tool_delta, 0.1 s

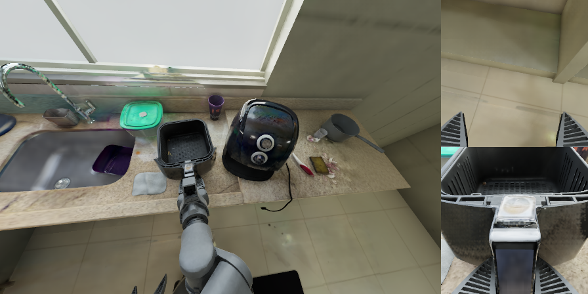R -69 575 163, -19 68 71, 97 0 26, 50. L -232 860 -245, -12 88 46, 96 -2 29, 119. Base. Camera 625, 9 86 49, 99 -10 0

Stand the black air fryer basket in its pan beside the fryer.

R503504511499499501458 L500500500 B500500500
